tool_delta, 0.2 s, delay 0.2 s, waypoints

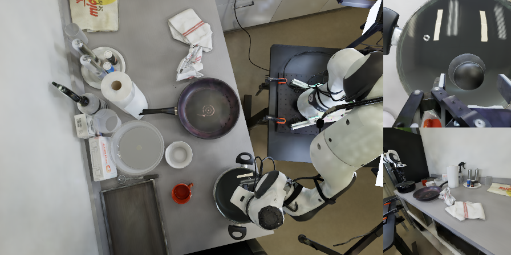R 226 1022 -172, 1 100 0, 25 0 -97, 73. Camera 1185, 0 99 13, 100 0 0

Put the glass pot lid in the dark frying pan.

R498496520500499501500
